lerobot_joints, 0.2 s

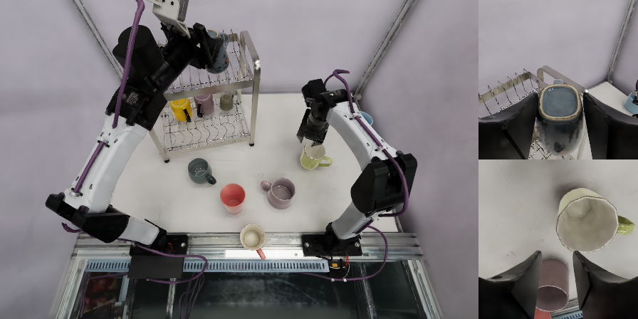R joints 15 98 90 -67 13 37, 340 -235 169, 33 -14 -93, -41 -91 -1, 37. L joints -27 86 106 -11 6 -1, 394 80 535, 83 -54 17, -54 -84 0, 51. Camera -125 2 848, 50 2 -87, 0 -100 -2
{"right_j1.pos": 14.5, "right_j2.pos": 97.5, "right_j3.pos": 90.1, "right_j4.pos": -66.7, "right_j5.pos": 12.6, "right_j6.pos": 36.6, "right_grip.pos": 41, "left_j1.pos": -27.5, "left_j2.pos": 85.7, "left_j3.pos": 105.6, "left_j4.pos": -10.6, "left_j5.pos": 5.6, "left_j6.pos": -1.4, "left_grip.pos": 57}

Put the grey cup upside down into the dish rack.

{"right_j1.pos": 14.5, "right_j2.pos": 97.5, "right_j3.pos": 90.1, "right_j4.pos": -66.7, "right_j5.pos": 12.6, "right_j6.pos": 36.6, "right_grip.pos": 42, "left_j1.pos": -26.8, "left_j2.pos": 93.6, "left_j3.pos": 111.4, "left_j4.pos": -6.8, "left_j5.pos": 4.2, "left_j6.pos": -1.4, "left_grip.pos": 12}
